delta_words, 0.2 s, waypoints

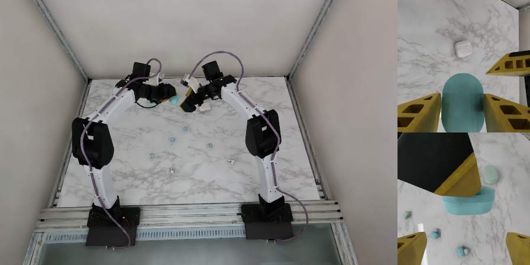R -54 765 598, -78 62 11, 28 20 94, 79. L -112 760 620, 63 67 39, 75 -66 -6, 39. Camera 938, 1 87 50, 100 -1 0

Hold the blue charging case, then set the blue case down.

R left 6 up 27 away 18 tipaway 6 ccw 1 tipleft 3 open 1 L right 1 up 25 away 14 tipaway 5 ccw 1 tipright 1 close 5
